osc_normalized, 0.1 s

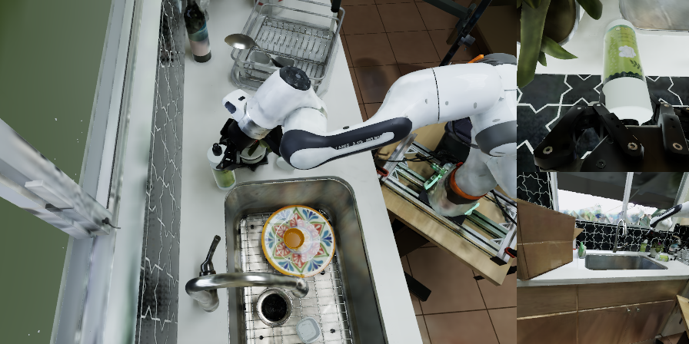R 518 -614 418, 40 -36 -84, 70 72 2, 55. Camera 796 -246 1219, -35 -29 -89, -64 77 0

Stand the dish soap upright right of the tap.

[0.178, 0.040, 0.002, 0.003, 0.001, 0.011, 0.20]
